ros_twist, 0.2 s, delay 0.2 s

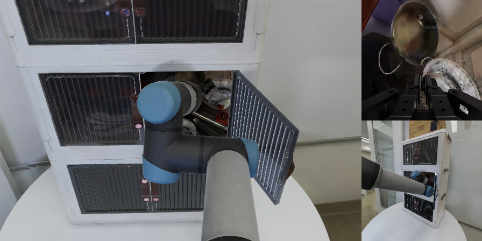R 908 -187 339, 70 -44 -56, -3 -80 60, 6. Camera 167 -9 947, 73 -13 -67, -18 -98 -1

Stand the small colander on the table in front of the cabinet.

twist: {linear: {x: -0.008, y: 0.020, z: 0.037}, angular: {x: -0.02, y: -0.25, z: 0.10}}
gripper: {position: 0.000}
